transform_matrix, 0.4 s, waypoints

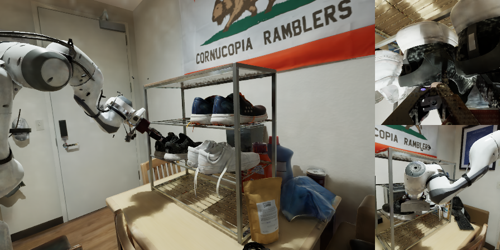R 668 138 324, 62 -45 -64, 59 80 1, 42. Camera 110 -657 514, 67 73 -12, 73 -68 -6
matrix: -0.509 0.595 0.623 0.668 0.385 0.804 -0.453 0.138 -0.770 0.009 -0.638 0.324; gripper: 0.042

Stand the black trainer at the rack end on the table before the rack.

matrix: -0.531 0.582 0.617 0.668 0.383 0.813 -0.438 0.144 -0.756 0.004 -0.654 0.315; gripper: 0.000
